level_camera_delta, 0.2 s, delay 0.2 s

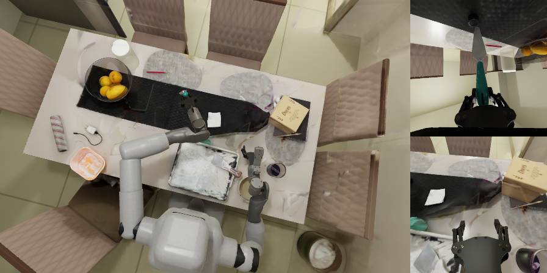R 258 1196 133, 8 59 80, 100 -2 -8, 72. L -105 1113 412, -32 50 81, -93 -1 -36, 29. Camera 1354, 0 99 16, 100 0 0

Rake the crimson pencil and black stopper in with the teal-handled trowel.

L526494448502502502471
